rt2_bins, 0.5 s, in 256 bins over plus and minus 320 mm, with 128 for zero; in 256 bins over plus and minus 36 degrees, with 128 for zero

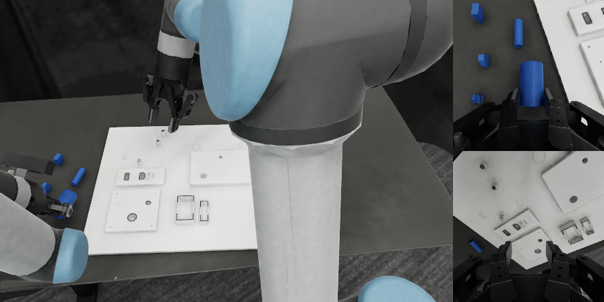R 500 51 157, -32 28 -91, -66 -75 0, 46. L 375 300 41, 41 -16 -90, -36 -93 0, 31. Camera -130 2 726, 67 -10 -74, -15 -99 0

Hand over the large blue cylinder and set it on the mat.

0 128 128 128 128 128 128 118 128 128 128 128 128 128 255
